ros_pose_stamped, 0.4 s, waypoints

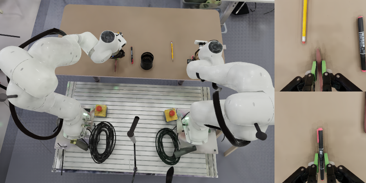R 358 -380 26, 21 0 -98, 0 -100 0, 10. L 390 151 27, 20 0 -98, 0 -100 0, 9. Camera -207 -19 1116, 31 1 -95, 4 -100 0
right_pose: {position: {x: 0.3582, y: -0.3795, z: 0.0265}, orientation: {x: -0.994, y: -0.002, z: -0.105, w: 0.002}}
right_gripper: {position: 0.0103}
left_pose: {position: {x: 0.3896, y: 0.1512, z: 0.0271}, orientation: {x: -0.995, y: -0.001, z: -0.100, w: 0.002}}
left_gripper: {position: 0.0094}

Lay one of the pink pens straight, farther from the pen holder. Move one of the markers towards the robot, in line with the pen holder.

right_pose: {position: {x: 0.3599, y: -0.3802, z: 0.0165}, orientation: {x: -0.995, y: -0.005, z: -0.103, w: -0.001}}
right_gripper: {position: 0.0027}
left_pose: {position: {x: 0.3911, y: 0.1504, z: 0.0163}, orientation: {x: -0.995, y: -0.002, z: -0.102, w: 0.001}}
left_gripper: {position: 0.0031}
